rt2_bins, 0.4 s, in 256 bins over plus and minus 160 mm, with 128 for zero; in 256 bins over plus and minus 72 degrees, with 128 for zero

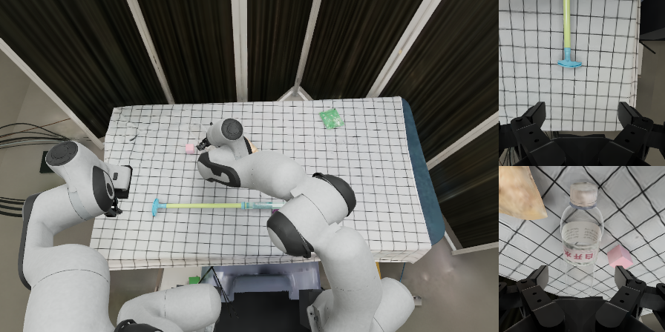R 629 234 97, 36 35 -87, -70 72 0, 80. L 318 471 261, 0 0 -100, -100 -4 0, 85. Camera 52 54 1166, 40 1 -92, 3 -100 0

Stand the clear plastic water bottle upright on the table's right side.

0 129 129 125 128 128 128 16 128 128 128 128 128 128 0
